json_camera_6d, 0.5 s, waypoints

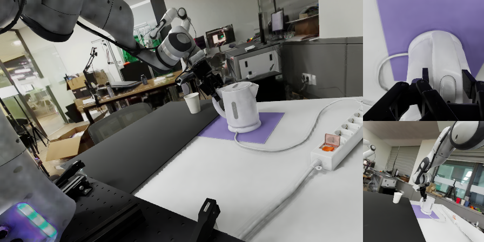R 171 -106 817, 58 82 2, 62 -45 64, 48. Camera 379, -28 -89 -35
{"arm": {"position": [0.171, -0.106, 0.817], "rotation": [-0.534, 0.358, 0.766, 0.620, -0.451, 0.642], "gripper": 0.048}}

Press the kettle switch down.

{"arm": {"position": [0.140, -0.175, 0.794], "rotation": [-0.534, 0.347, 0.772, 0.631, -0.444, 0.636], "gripper": 0.048}}
